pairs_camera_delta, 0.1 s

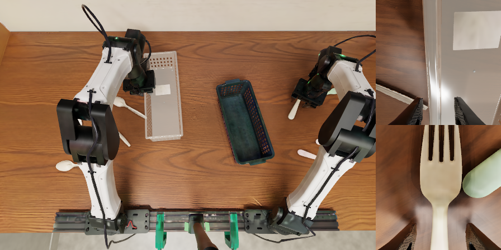R 428 -89 849, 0 33 95, 86 49 -17, 43. L -149 -114 789, 9 32 94, 99 -11 -6, 29. Camera 786, 0 -33 -95

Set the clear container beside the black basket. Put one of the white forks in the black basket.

R: position x=-4 y=+14 z=+12 rotation rx=-1.4 ry=-0.4 rz=-0.3 grip=-2 | L: position x=-2 y=+11 z=+11 rotation rx=-1.0 ry=-0.5 rz=+0.1 grip=-29
